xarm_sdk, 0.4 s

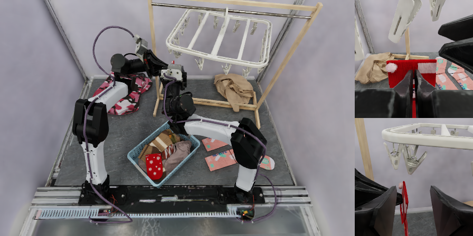R 385 -10 406, 91 -11 39, -12 -99 2, 45. L 433 16 368, 1 -98 21, -100 -1 -1, 1. Camera -193 1 891, 57 -2 -82, -1 -100 2
right.set_servo_cartesian([385.3, -9.9, 406.1, 3.6, -66.8, 169.6])
right.set_gripper_position(444)
left.set_servo_cartesian([432.9, 16.5, 367.5, -4.1, -78.0, 94.9])
left.set_gripper_position(13)

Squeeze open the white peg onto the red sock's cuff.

right.set_gripper_position(456)
left.set_servo_cartesian([440.1, -1.6, 370.3, 4.3, -77.0, 83.2])
left.set_gripper_position(5)
